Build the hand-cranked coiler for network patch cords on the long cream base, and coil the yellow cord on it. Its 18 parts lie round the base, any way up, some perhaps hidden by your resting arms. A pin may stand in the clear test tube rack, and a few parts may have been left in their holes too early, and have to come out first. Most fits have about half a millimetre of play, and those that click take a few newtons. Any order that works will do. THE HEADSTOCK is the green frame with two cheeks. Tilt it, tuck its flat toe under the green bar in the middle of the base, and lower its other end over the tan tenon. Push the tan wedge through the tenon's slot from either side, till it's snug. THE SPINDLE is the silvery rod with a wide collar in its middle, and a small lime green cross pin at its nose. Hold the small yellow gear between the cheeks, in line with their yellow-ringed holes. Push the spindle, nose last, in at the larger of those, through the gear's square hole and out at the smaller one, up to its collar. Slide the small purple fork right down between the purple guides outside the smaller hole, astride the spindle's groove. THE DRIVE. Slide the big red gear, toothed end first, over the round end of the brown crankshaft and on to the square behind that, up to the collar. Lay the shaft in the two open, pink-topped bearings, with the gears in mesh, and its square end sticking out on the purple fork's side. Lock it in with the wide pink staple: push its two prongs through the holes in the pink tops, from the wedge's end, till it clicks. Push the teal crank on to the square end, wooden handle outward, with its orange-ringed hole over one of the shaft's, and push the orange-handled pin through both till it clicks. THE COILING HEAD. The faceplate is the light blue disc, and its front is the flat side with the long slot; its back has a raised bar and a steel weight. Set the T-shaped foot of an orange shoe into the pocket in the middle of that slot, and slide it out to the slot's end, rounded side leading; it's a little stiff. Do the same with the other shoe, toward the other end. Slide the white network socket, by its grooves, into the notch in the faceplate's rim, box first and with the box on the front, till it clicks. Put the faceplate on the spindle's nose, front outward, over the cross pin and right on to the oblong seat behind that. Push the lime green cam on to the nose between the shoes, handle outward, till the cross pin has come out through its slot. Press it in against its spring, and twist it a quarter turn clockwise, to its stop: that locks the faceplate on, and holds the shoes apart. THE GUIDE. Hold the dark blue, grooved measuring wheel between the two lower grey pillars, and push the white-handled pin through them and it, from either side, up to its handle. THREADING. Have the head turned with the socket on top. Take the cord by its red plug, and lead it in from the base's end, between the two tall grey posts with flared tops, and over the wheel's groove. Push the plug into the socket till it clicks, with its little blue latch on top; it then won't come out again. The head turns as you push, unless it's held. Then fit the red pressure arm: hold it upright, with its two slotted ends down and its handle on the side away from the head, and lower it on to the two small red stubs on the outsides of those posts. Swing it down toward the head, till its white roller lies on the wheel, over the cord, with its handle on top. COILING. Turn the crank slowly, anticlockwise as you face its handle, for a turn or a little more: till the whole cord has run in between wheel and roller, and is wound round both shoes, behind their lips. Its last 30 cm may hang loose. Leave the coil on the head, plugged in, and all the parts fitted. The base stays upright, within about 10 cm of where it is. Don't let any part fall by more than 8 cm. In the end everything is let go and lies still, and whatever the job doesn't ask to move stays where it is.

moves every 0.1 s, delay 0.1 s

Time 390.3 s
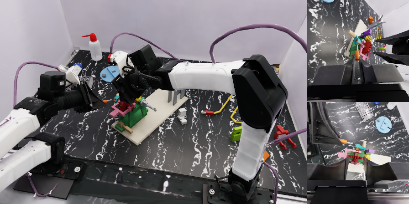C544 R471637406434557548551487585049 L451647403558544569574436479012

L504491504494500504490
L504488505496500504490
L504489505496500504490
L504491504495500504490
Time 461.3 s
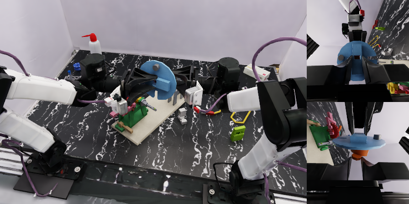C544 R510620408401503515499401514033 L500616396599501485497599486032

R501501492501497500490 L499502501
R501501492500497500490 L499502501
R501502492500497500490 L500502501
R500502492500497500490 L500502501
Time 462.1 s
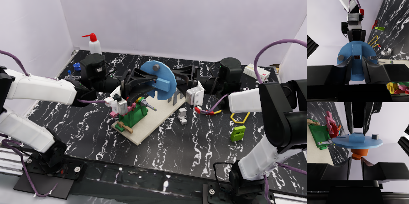C544 R511619408401502516500401513033 L500616396599502484496599486032

R495502493500495500490
R494501494500495500490
R494501495500495500490
R494501496500496500490
R494501497500497500490
R493501495500497500490
R491501493500496500490
R491501493500496500490
R491501493500496500490
R492501493500496500490
R492501493500496500490
R492501493500496500490
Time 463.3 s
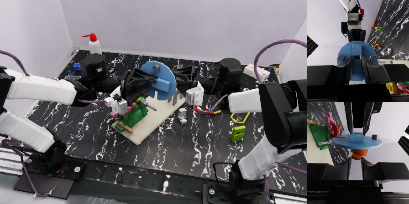C544 R511620408401503516500401513033 L500616396599502484496599485032

R493501493500496500490
R494501493500496500490
R495501493500495500490
R495501493500495500490
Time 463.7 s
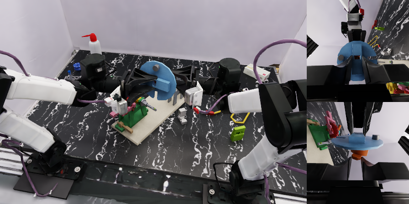C544 R510620408401503516500401513033 L500616396599502484496599485032

R495501493500495500490
R495501493500495500490
R495501493500495500490
R495501493500495500490
R495501493500495500490
R495501493500495500490
R495501493500495500490
R495499492501495500490
R495498491501495500490
R495497491501495501490
R494496492501495501490
R493496493501495501490
R492497494501494500490
R492499494501494500490
R492501493500494500490
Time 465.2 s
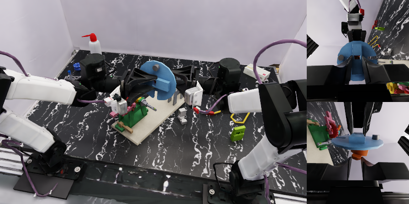C544 R510619408401502516500401513033 L500616396599502484496599486032

R495501493500495500490
R497501493500496500490
R496500494500496500490 L500501502
R496499494501496500490 L500501502
R496499494501496500490
R496499494501496500490
R496499494500496500490
R496499494500496500490 L500501502
R496499494500496500490
R496499494500496500490
R496499494500496500490
R496499494501496500490
R496499494501496500490 L500501502
R496499494501496500490
R496499494500496500490
R496499494500496500490
R496499494500496500490 L500501502
R497499495501496500490
R498498496501497500490
R499499498501498501490 L500501502
R501499501501499501490 L500501502
R501499502 L500501502
R503500504501501501490 L500501502
R504502506 L500502501
R504502505
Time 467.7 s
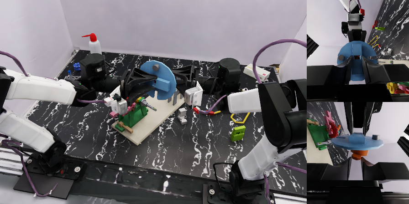C544 R510619408401502516500401512033 L500616396599501485496599486032

R504502505
R504502504
R504502504
R504502504
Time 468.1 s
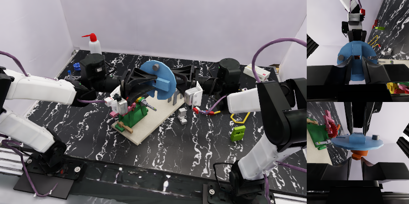C544 R510619408401501516500401511033 L500616396599501485496599486032

R504502504
R504501503
R504501503
R504500502
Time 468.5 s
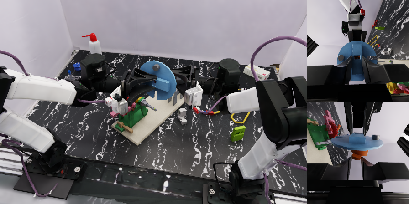C544 R510620409401501516501401512033 L500616396599502485496599485032

R503500502
R503501503
R502501503
R502501503
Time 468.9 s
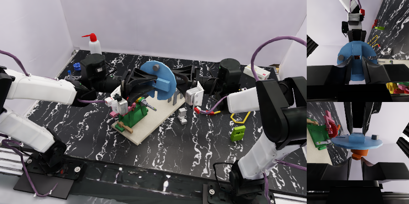C544 R510619408401501515501401511033 L500616396599502485496599485032

R501501503
R501501503
R501501503
R501501503
R501501503
R501501503
R501501503
R501501502
R500501502
R499502501
R499502501
R499502501 L500499498
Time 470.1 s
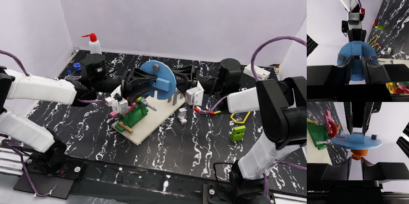C544 R511619409401501516501401511033 L500616397599502486496599485032

R498502500 L500499498
R498502500 L500499498
R498502500 L500500498
R498502500 L500500498
R499502499 L500499498
R499502499 L500500498
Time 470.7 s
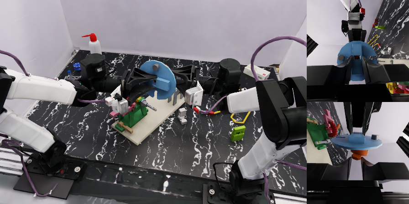C544 R510619409401501517501401511033 L499617397599502486496599485032

L500499498
L500499498
L500499498
L500499498
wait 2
R499500500499499500490
R497500501
R495500501499498500490
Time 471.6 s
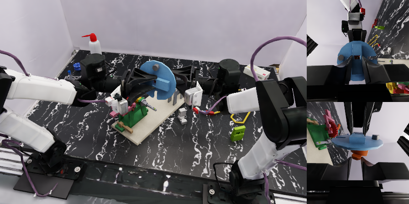C544 R510620409401501517501401512033 L499617397599502486496599485032

R494500501
R494498498500496500490
R494496496501495500490
R496495497501496500490
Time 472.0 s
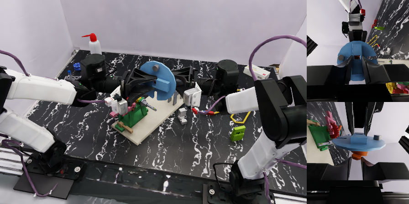C544 R509621409401502516500401514033 L499617397599502485496599485032

R498495497501497500490 L501498501
R498494497502497500490 L501498501
R499493497503497500490 L500498501
R499492497503498500490 L500498500
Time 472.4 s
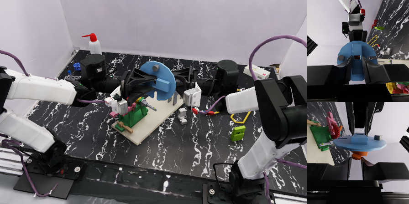C544 R509622408401502515500401515033 L499617397599502485496599485032

R500492497503498500490
R500493497503498500490
R500493496503498500490 L500498500
R501492496503498501490 L500498500
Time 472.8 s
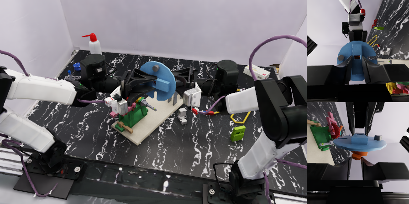C544 R509622408401502515500401515033 L499617397599502485495599485032

R501492496503498501490 L500498500
R501491495503498501490 L500498500
R502491495503498501490
R502493495
R502494495
R503494495
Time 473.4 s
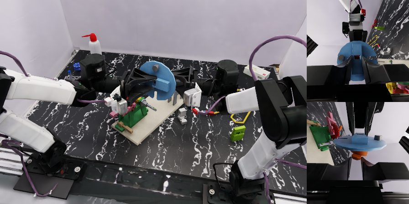C544 R509621408401502515500401514033 L499617396599502485496599485032

R503494494
R503493494
R503492494502499500490
R503493494
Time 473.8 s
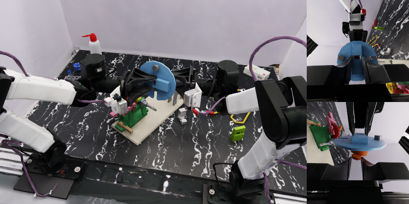C544 R509621408401502515500401513033 L499616396599502485496599485032

R503494494
R501496495
R499497495502497500490 L501502502
R498496497502497500490 L501502502
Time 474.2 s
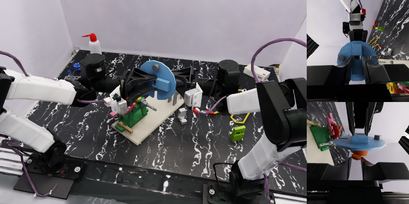C544 R510621408401502516500401514033 L499616396599501485497599486032

R497495498502498500490 L501502502
R497496499 L500502502
R498496500502499501490 L500502502
R496496498 L501502502
R495496496502498501490 L501502502
R495496496 L500502502
R495496496
R495496496502497500490
R496496496502497500490
R496496496502497500490
R496496496502497500490
R496496496502497500490
R496496496502498500490
R496496496502498500490
R496496496502497500490
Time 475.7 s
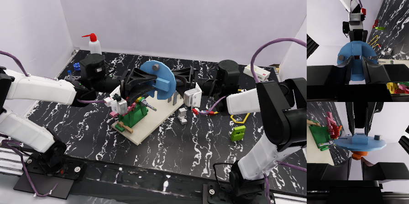C544 R509621408401502517500401514033 L499616396599501485497599486032

R497496496501497500490
R497496496501497501490
R497496496501497501490
R497496496502497500490
R497496496502497500490
R497496496502497500490
R497496496
R498503496498497499490
R499509496496497498490
R499512495495497498490
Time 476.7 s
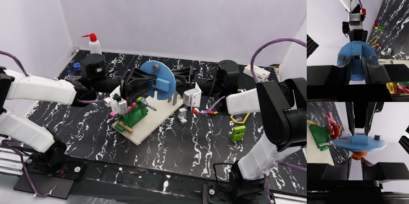C544 R509622408401503517500401515033 L499617396599502485496599485032

R500508496496495492490
R501504496497492487490 L500496501
R504503496491492483490 L500493501
R507506494484493482490 L500493500502499498490
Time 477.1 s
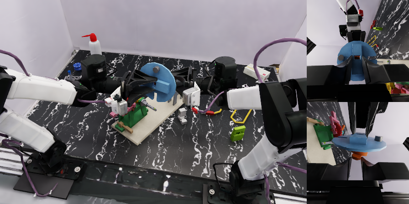C544 R509621409402512513490402515033 L499617397599503485495599485032

R509509495475496483490 L500496499
R511509498469499485490 L500497499
R511513498472501489490
R511520495478502492490 L500501498
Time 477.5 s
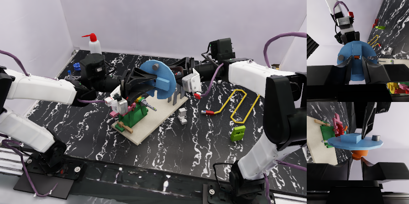C544 R508616411403525506477406527033 L499616397599502486497599486032

R512524493483503494490 L500501497
R511521495487503496490 L500499498
R511517497488503497490 L500496500
R510515498489503497490 L499495501
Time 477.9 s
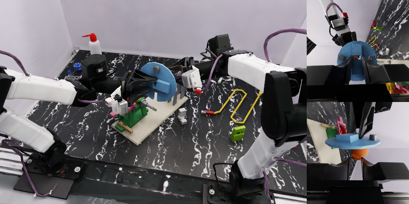C544 R509619410404528505475409532033 L500618396599503485494599484032

R510514498490502497490 L499495501
R508510500493502498490 L499495501
R507505502497502499490 L499495500
R505502503 L499495500
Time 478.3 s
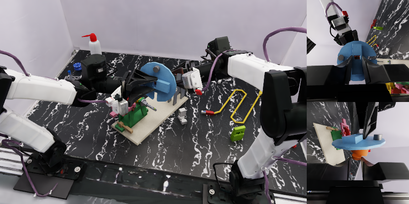C544 R510622408405530503474412539033 L500618396599503486494598483032

R503502502 L499495500
R503502503 L499495500
R502502503 L500495499
R501501503 L500497498
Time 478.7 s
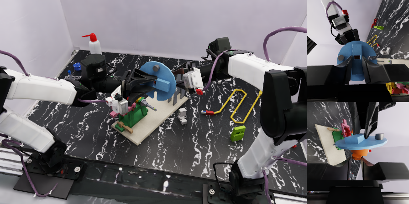C544 R510622408405530503474413541033 L500617397599503486495599484032

R501500503 L500498498
R501500503 L500498498
R501500503 L500498498
R501500503 L500498498
R501500503 L500499498
R501500502 L500499498
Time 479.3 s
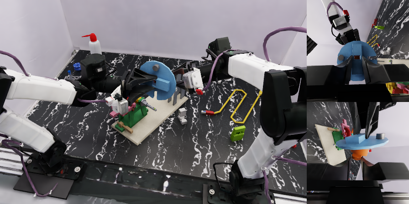C544 R510622408405530503474413541033 L499617397599502487496599484032

R501501502
hold
L501502499
L501503499
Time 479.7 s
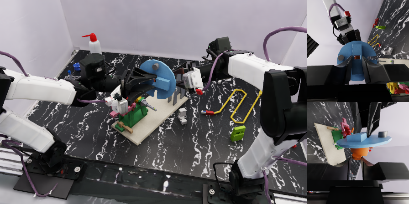C544 R511622409405530504474412540033 L499616397599501487497599486032

L501504499
L501504499
R500497500500501500490 L501504499
R501494500 L500504499
R501495499 L501504499
R501495499 L500504499
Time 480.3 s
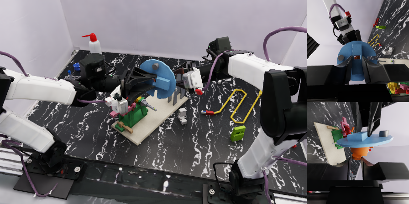C544 R511622409405531504474412540033 L499616397599501487497599486032

R501495499 L500504499
R501495499 L500504499
R501495499 L500503499
R501495499 L500502499
R501495499 L500502499
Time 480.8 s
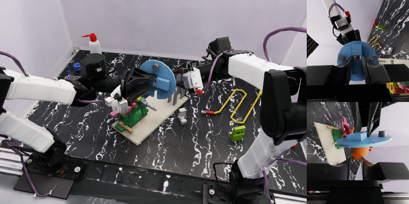C544 R511622409405531504474412540033 L499616397599502486496599486032

R500495499
R500495498
R500495498
R500495499
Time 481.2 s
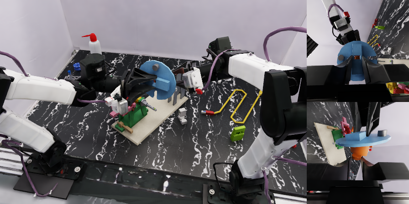C544 R511622409405531505474413541033 L499616397599502486496599485032

R500496499
hold
hold
hold
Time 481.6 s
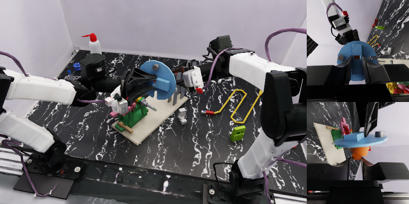C544 R511621409405531505474413541033 L499616397599502486496599485032

hold
R499500500
R498500499
R498501500502500500490
R497501501504499500490
R498503501505499500490
R498506501504499499490
R498507500504499499490
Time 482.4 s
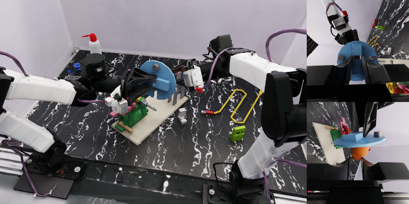C544 R511620409405530506474412540033 L499616397599502486496599485032

R498507499503499499490
R499507499
R499507499
R499507499
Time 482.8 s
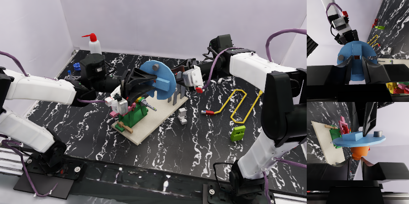C544 R511620409405530506474412539033 L499616397599502486496599485032

R499507499
R499504499
R498502499
hold
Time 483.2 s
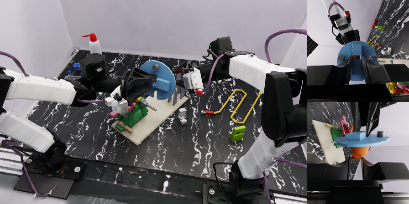C544 R511622409405531506474411537033 L499616397599502486496599485032

hold
hold
hold
hold
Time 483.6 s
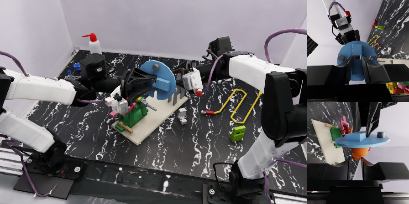C544 R510622409405531506473411536033 L499616397599502486496599485032

hold
R498500500
R496500499499499500490
R495500499
R494500499499498501490
R495499498498498501490
R494498496498497502490
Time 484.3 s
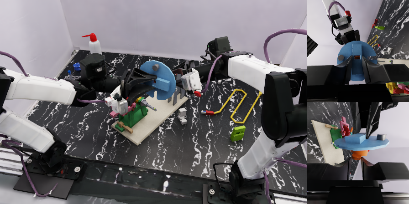C544 R509621409405531505473410535033 L499616397599502486496599485032

R496499496497498502490
R498500497497499501490
R499499497497499502490
R499498496
R499498496
R500498496
R500499495
R500500495497499502490
R501499495
R501498495498499502490
R502497495
R502496494
R502498494
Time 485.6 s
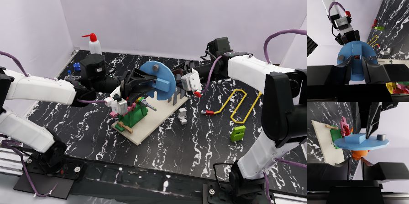C544 R509621408405531505473410535033 L499616396599502485496599485032

R503499494
R503499494498500502490
R503499494497500502490
R503499495497500502490 L500500502
